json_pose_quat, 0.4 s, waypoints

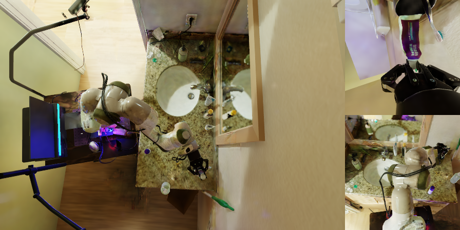R 604 -486 240, 24 -97 -9, 97 23 12, 27. Camera 452 -299 1311, 3 19 -98, 99 -16 0
{"arm": {"position": [0.604, -0.486, 0.240], "rotation": [0.556, 0.486, 0.554, -0.384], "gripper": 0.027}}

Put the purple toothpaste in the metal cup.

{"arm": {"position": [0.606, -0.484, 0.232], "rotation": [0.557, 0.485, 0.553, -0.384], "gripper": 0.000}}
